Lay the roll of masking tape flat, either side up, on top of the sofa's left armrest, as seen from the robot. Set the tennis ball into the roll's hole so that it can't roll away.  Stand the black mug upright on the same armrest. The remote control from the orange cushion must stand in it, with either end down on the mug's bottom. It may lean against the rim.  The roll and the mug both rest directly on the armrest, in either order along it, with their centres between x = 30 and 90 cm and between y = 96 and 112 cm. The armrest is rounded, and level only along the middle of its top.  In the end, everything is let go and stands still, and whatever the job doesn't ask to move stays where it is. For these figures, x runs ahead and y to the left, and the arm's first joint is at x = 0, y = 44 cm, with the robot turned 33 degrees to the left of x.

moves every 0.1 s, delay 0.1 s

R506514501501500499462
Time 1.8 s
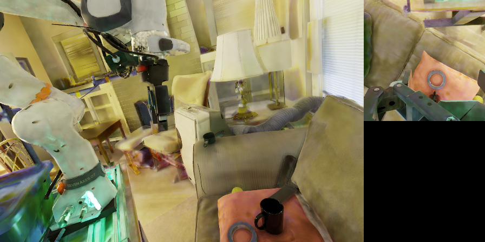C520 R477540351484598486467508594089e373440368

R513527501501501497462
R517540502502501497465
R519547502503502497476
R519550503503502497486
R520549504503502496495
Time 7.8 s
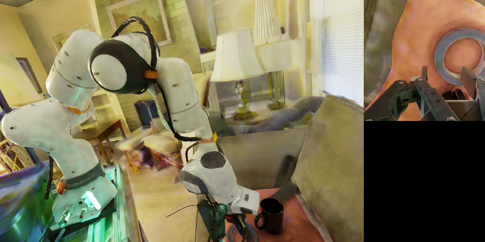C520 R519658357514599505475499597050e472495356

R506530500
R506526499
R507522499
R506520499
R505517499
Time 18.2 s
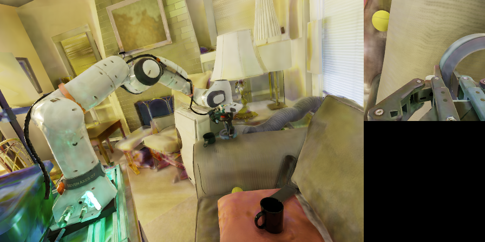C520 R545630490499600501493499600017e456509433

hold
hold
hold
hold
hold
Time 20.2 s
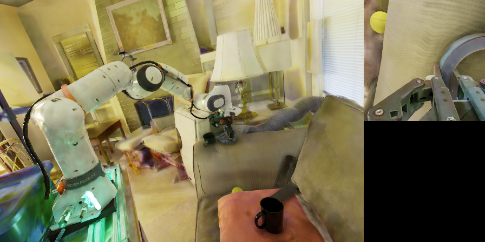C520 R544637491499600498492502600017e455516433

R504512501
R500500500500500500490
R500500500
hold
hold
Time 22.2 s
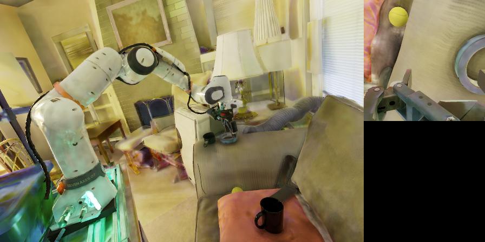C520 R544624480501600498481502598088e454497431

R478497454503480498500
R478495454504479498500
R480494458504481498500
R480497456504480498500
R481500455503479497500
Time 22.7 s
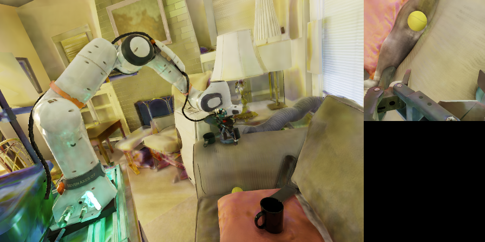C520 R540626464503600500459501591088e455488425

R483501460503481497500
R484508461503480497500
R485514463503479497500
R488514468503481497500
R491522472503480497500
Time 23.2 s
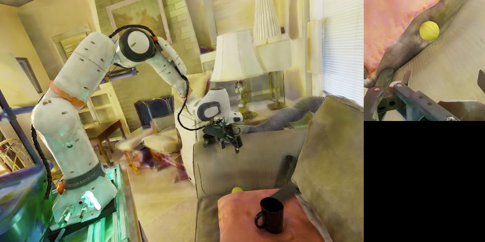C520 R535632451504600503439500579088e459484418

R494529476503479496500
R496530482503481496500
R498538486503481496500
R500543490503479495500
R503539494503482495500
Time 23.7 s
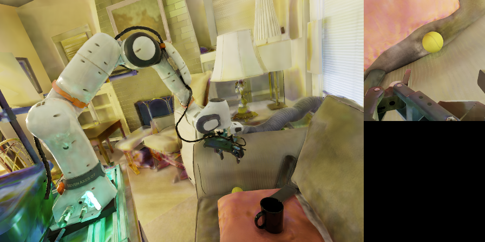C520 R531642444504600507422499563088e464488411

R507542498503481495500
R509544501504480495500
R510540502504482495500
R511543503504481495500
R511544503503481495500
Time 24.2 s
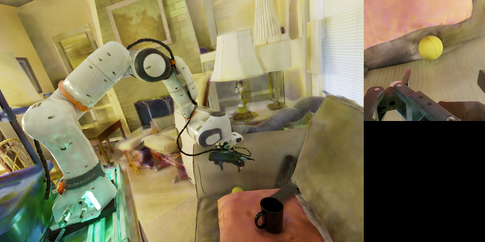C520 R530655444504599510411499545088e470499408

R511542503503482495500
R511538503503486496500
R511533502503489496500
R511527502503492496500
R510522501503494496500
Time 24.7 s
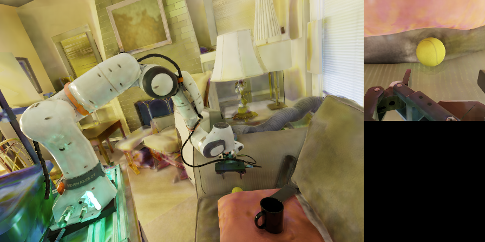C520 R531670446504599512404500526088e473513406

R508518501502495497500
R507516500502496497500
R507514499502496497500
R506514499502496497500
R506513498502496497500
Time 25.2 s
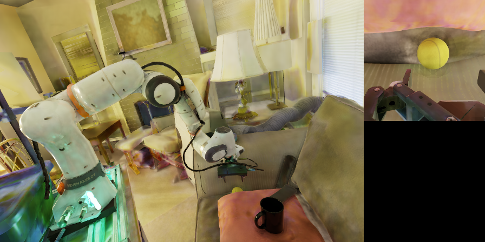C520 R532676447504599513403501522088e473520405

R505512498502496497500
R505509497502497498500
R504506497502498498500
R504504497501498498500
R504503497501498498500
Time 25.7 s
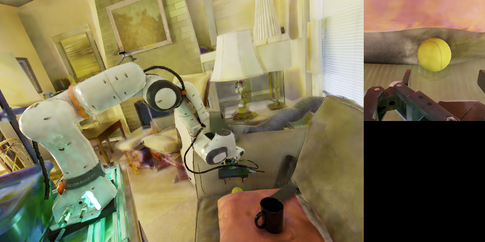C520 R532678447504599514402501521088e473523405

R503502497501498498500
R503503496
R502503496
R502502497
hold
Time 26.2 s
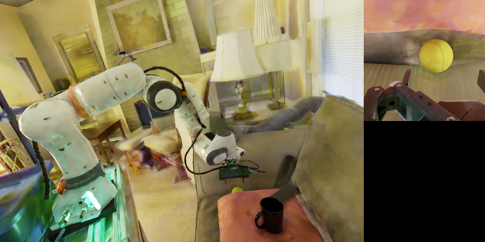C520 R533679447505599514402502519088e473523404

hold
hold
hold
hold
hold
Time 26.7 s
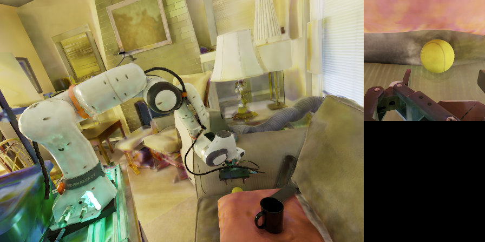C520 R533679447506599515402503519088e474524404

hold
R500502500
R500505501
R501508501
R501511502501500500500
R501513502
R501513503
R502513502
R502512502502500500500
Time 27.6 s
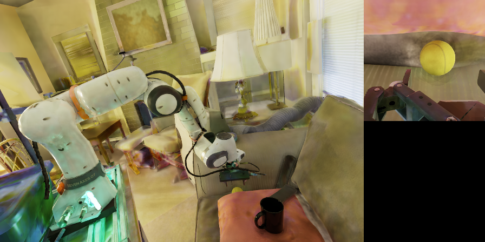C520 R533682447506599516402503519088e473527403

R502512502
R502511502
R502511502
R502511502
R502512503
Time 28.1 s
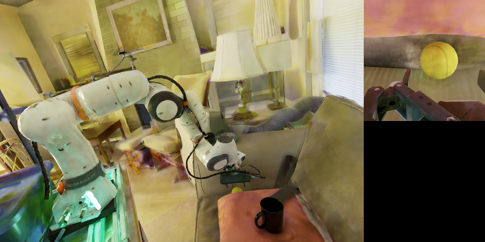C520 R534685447506598517402503519088e473531403

R502512503501500500500
R501513503
R501513502
R501513502
R501513502
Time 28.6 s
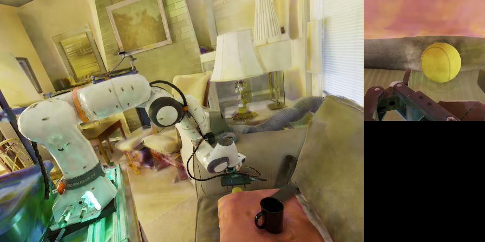C520 R534689448507598518402503520088e472535402

R501513502501499500500
R500511502
R500511502
R501511502
R501512502
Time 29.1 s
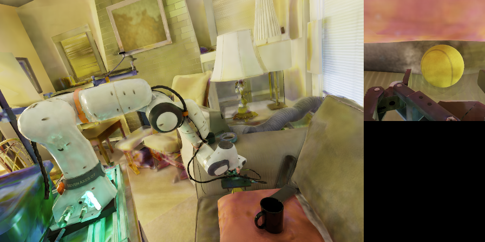C520 R534692449508598519402504519088e471540402

R501513502
R500514502
R499514502
R499514502
R499514502
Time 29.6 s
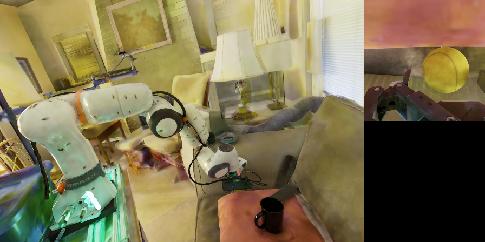C520 R535696449509598520402505520088e470544402

R499513502
R499512503
R498509503
R498506502
R497504502498499502500
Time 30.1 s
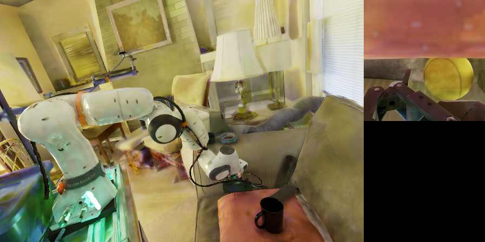C520 R536699449509598520402505520088e468548401

R497503502498498502500e496502507
R496503502498498502500
R497503502
R498502500
R499502499
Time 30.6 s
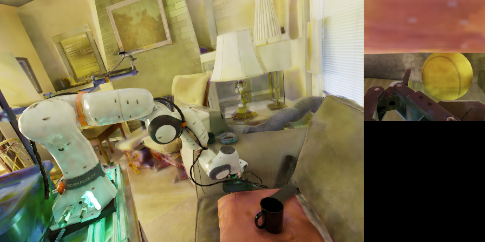C520 R535699450507598520402503519088e468549402

R500501498
R500500498
hold
hold
hold
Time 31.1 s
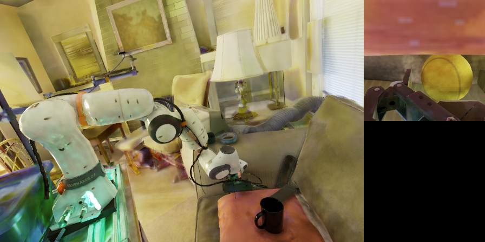C520 R535700450507598519402503519088e467550403

hold
hold
R500499500500500500460
R500499500500500500460
R500499500500500500460
R500499500500500500460
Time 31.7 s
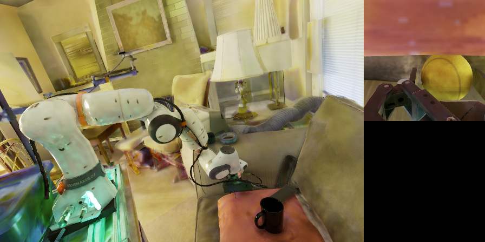C520 R535700450507598519402503519070e467550403

R500499500500500500460
R500499500500500500460
R500499500500500500460
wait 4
R498477495
R496454491
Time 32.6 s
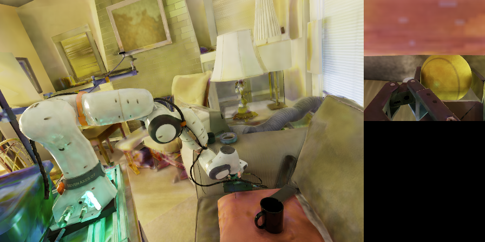C520 R535700450507598519402503519065e468548403

R495432488500502501490
R492418484500504502490
R488410483500510503490
R485432485500509503490
R482432486499514503490
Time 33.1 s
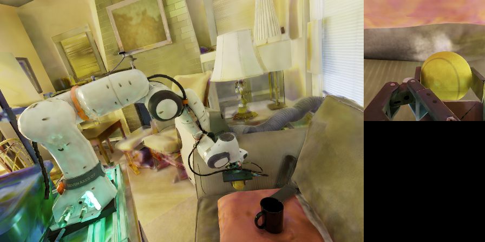C520 R538682449509598519402504521065e473530403

R482431489499517503490
R484424491499521503490
R487416495498522502490
R488412499498523502490
R489413510498523503490
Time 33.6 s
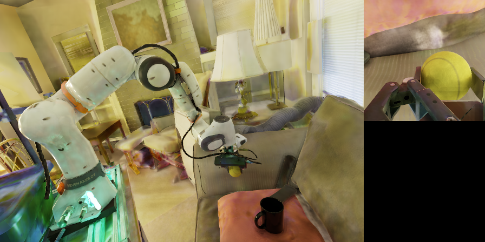C520 R536659446509598518408501540065e473505403

R489417519498523504490
R493426533498523504490
R497435544498523504490
R500453548498521503490
R503467548499518502490
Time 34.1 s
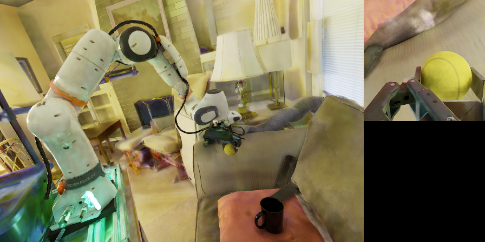C520 R536630455510599514423499563065e461482412

R507479546499517502490
R508489531499513502490
R511492532499512501490
R514495536499511501490
R516495544499512501490e499522518
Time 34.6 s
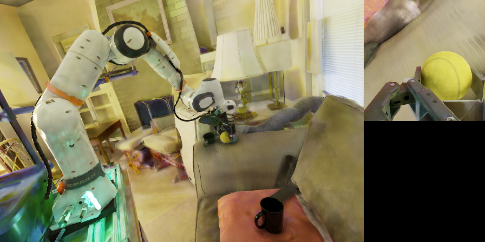C520 R536619471510599511437498577065e453480422

R513499537499509501490
R514503539499506500490
R516507540498503499490
R518509542498502499490
R517509535498501499490
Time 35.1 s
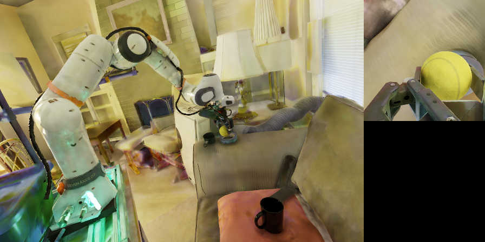C520 R538616486509599511443496582065e452484427

R516513531497501498490
R515516525497501498490
R514517522497501498490
R513517520497501498490
R512515517497501498490
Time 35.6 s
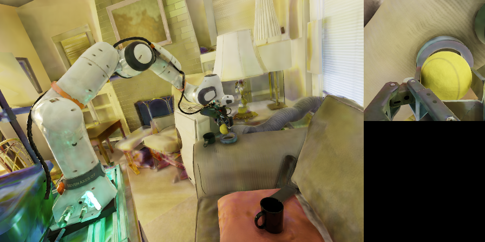C520 R540619495509599511444495582065e452492431

R511513514497501498490
R510511512
R510510510
R509510509
R509510509
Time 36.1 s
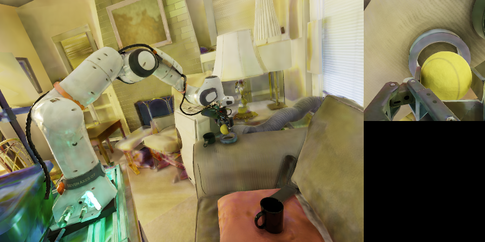C520 R542622501509599511444496582065e453499433

R508509507
R507507504
R507506502
R506505501
R506505500
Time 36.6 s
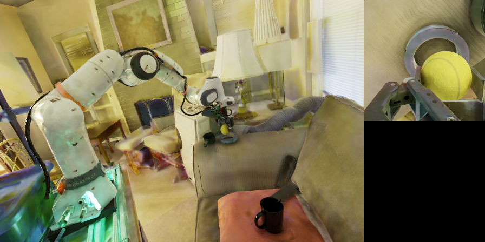C520 R543623503509599511444496582065e454502433

R505505500
R504505500
R503504500
R502502500
hold
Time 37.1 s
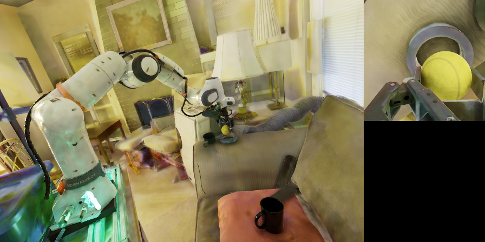C520 R544624503511599509444499583065e454504433

hold
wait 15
R500502499
R501505499
R502507499
R503509500
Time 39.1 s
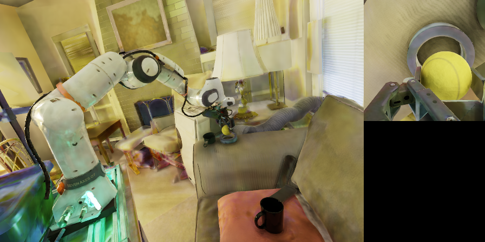C520 R544625503511599508444499583065e454505433

R504511500
R504513501
R505514502
R505515503
R506515505
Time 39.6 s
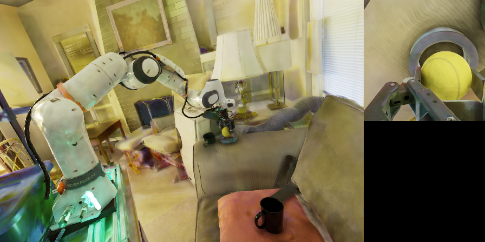C520 R543627501510599507445499583065e454506433

R507514506
R508514507
R508514507
R508515507
R508515507
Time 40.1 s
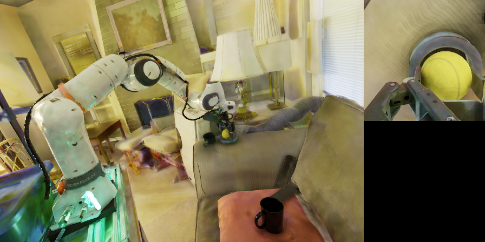C520 R543630501509599507444500583065e454508434

R508515508503500499490
R508515508503500499490
R508515508503500499490
R508515508503500499490
R507517508503500499490
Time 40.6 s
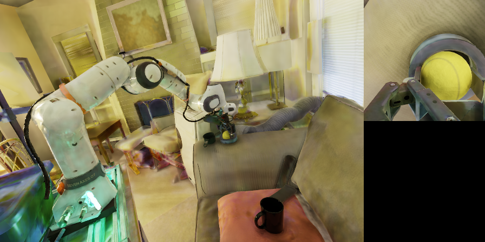C520 R543633501509599507444500583065e455511434

R500500500500500500490
R500500500
hold
hold
R500500500500500500516
R500499500500500500516
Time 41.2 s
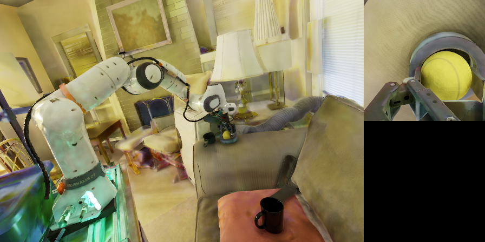C520 R544633501509599507444500583065e455511433

R500498500500500500516
R500497500500500500509
R500491500
R499485500
R499463497
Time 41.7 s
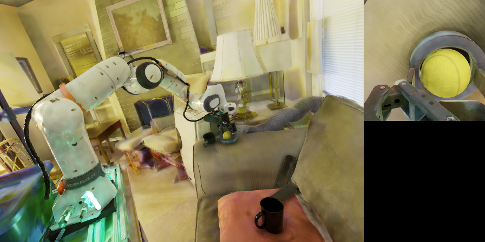C520 R544633501510599507444500583081e455511433

R498443493
R497447478500501500500
R495458463500502500500
R493474452500503499500
R493490447501503498500
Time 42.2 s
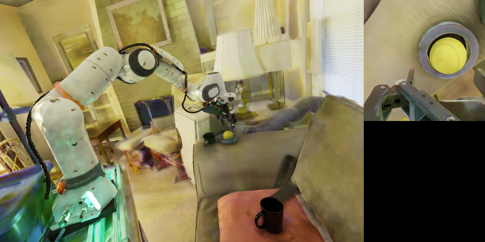C520 R546617497510599507447500585080e454497431

R494500447502503497500
R495504448503503497500
R496502462503502497500
R497501464504502497500
R498499464504503497500
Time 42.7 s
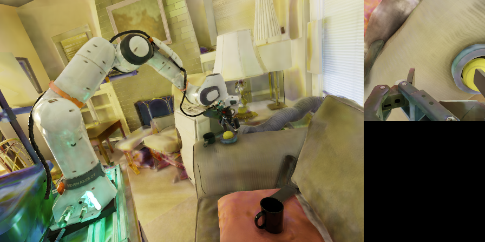C520 R545618478512599505451502587080e453486426

R499500460505503496500
R500498468504502497500
R501499466504502497500
R501498465505503496500
R502499461505504496500
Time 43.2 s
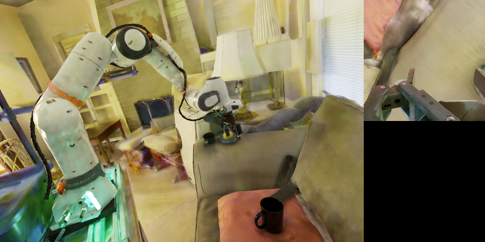C520 R544619464514599505455502589080e454482422

R502499469505503496500
R502499467504503496500
R503498465505503496500
R503499460505503496500e509489474
R504498468504502496500
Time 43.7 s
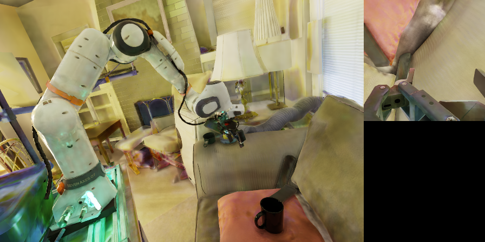C520 R544621450517598506459501591080e456478417

R505498465504503496500
R505498464504503495500
R505499460504504495500
R505498467503503495500
R506498465503504495500
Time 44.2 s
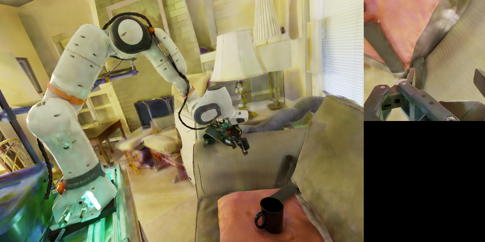C520 R544623434520598508464500593080e460476408

R506498463503504495500
R506499458503504495500
R507498465503503495500
R508500463503504495500
R508501461503504495500
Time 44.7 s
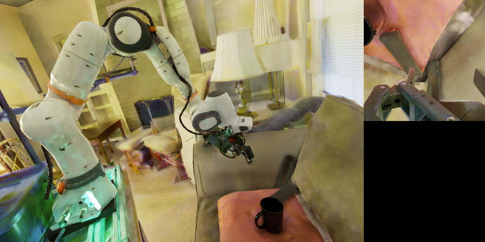C520 R544625420522597509468499595080e463475399

R508503457502505495500
R508503464502504495500
R509507463502504495500
R511512463502504494500
R512516460501504494500
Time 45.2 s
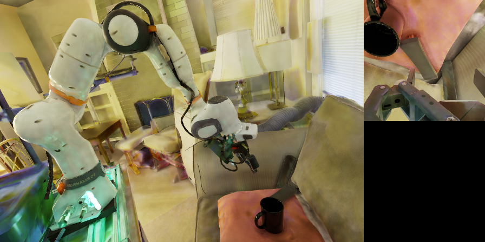C520 R544626406525596510473497596080e466476389

R512516465501503495500
R512518469500502496500
R513518475500501496500
R515517479500500496500
R517516482500500495500
